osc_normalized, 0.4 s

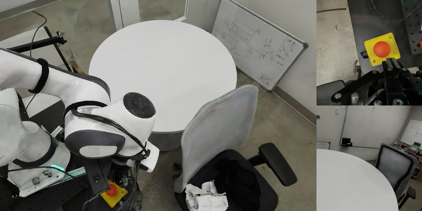R 146 -252 283, -36 4 -93, 21 98 -4, 0. Camera 155 -453 937, 34 41 -85, 76 -65 0

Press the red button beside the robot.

[-0.174, 0.000, -0.207, 0.000, 0.000, 0.000, 1.00]
